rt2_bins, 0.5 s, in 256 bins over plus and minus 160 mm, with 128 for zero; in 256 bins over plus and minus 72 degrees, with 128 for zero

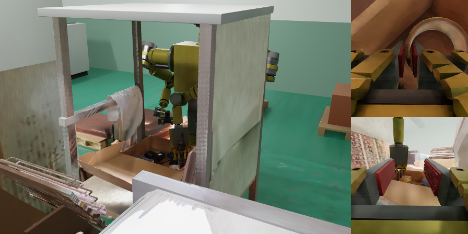R 273 -86 140, 85 48 21, 49 -87 -1, 43. L 555 154 39, 31 27 -91, 66 -75 1, 9. Camera 1910 835 863, -83 -44 -34, -47 88 0

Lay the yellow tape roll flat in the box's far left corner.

0 128 128 128 128 128 128 117 128 128 125 128 128 129 163
